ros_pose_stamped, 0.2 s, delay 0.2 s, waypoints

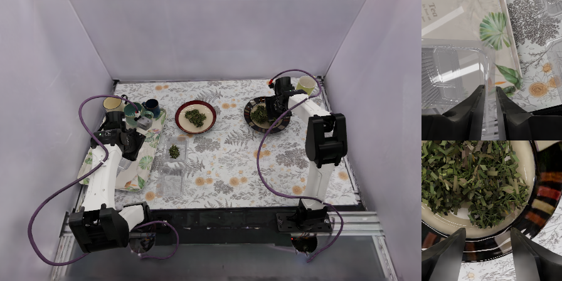R 465 -253 64, 48 2 -88, 15 -99 6, 49. L 228 339 158, 43 -5 -90, -42 -89 -15, 11. Camera -183 28 944, 51 2 -86, 0 -100 -2
right_pose: {position: {x: 0.4646, y: -0.2533, z: 0.0642}, orientation: {x: 0.965, y: 0.078, z: 0.249, w: 0.010}}
right_gripper: {position: 0.0487}
left_pose: {position: {x: 0.2280, y: 0.3394, z: 0.1581}, orientation: {x: -0.948, y: 0.228, z: -0.221, w: 0.028}}
left_gripper: {position: 0.0108}

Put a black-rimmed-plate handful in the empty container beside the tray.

right_pose: {position: {x: 0.4699, y: -0.2532, z: 0.0339}, orientation: {x: 0.966, y: 0.075, z: 0.249, w: -0.017}}
right_gripper: {position: 0.0481}
left_pose: {position: {x: 0.2503, y: 0.2733, z: 0.1590}, orientation: {x: -0.954, y: 0.198, z: -0.220, w: 0.039}}
left_gripper: {position: 0.0036}
